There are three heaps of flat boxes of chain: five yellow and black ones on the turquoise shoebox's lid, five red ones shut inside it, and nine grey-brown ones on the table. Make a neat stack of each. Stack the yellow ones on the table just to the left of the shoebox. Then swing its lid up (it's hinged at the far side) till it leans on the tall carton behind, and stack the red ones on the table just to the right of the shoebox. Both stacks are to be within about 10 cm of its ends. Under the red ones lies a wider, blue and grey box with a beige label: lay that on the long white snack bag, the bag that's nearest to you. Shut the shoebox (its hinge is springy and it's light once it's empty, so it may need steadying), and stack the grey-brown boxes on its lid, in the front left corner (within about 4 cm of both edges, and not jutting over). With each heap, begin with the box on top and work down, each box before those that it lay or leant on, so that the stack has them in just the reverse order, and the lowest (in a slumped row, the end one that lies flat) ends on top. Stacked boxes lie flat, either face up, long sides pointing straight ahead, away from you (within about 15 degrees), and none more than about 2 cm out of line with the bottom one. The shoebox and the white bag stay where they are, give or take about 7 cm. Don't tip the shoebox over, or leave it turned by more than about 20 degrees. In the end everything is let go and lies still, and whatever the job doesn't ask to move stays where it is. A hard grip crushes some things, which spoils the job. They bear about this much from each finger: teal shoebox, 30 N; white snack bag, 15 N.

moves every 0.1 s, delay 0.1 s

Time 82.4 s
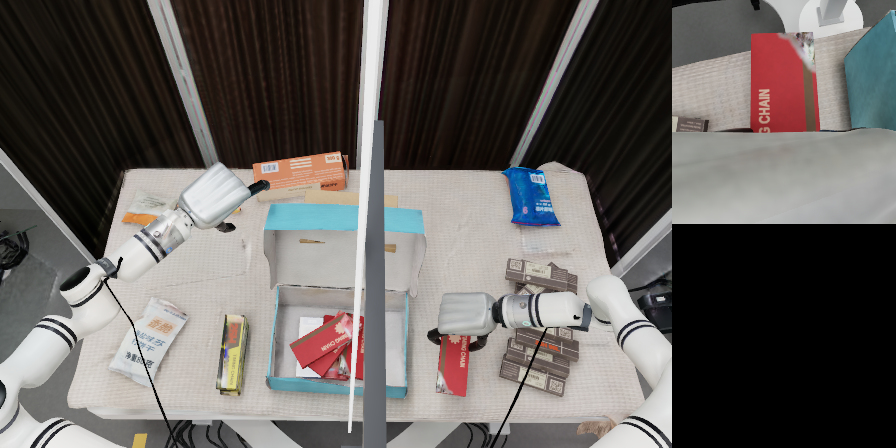C561 R553774337496590457402504518052e608687291 L454718385542587525567452556085e387679286

R497520498499496501490
R496516498499497501490
R498518500500497500490
R497516498
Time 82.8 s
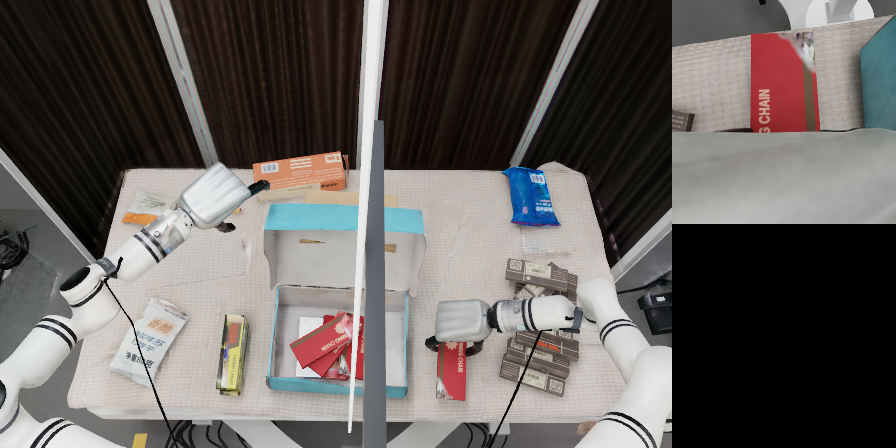C561 R553783337498590456401504513052e603695294 L454718385542587525567452556085e387679286

R497512498
R498511499
R498511499
R498506499
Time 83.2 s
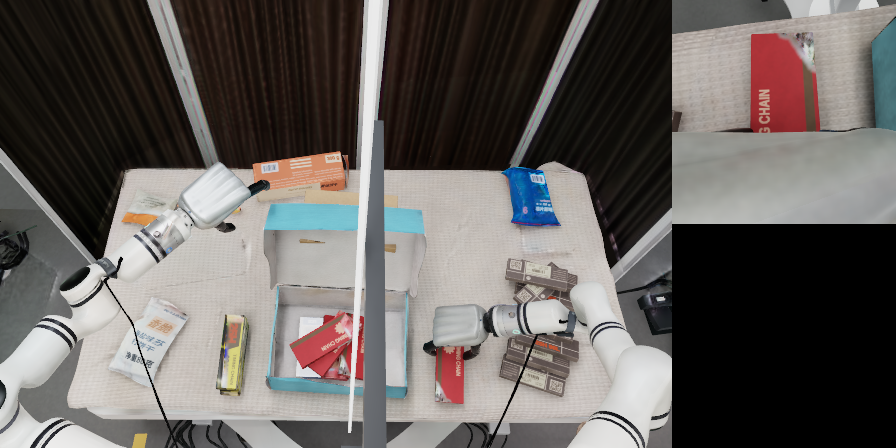C561 R553787336498590456401504513052e600699295 L454718385542587525567452556085e387679286

R498504499
R498505500
R498507499
R498507499
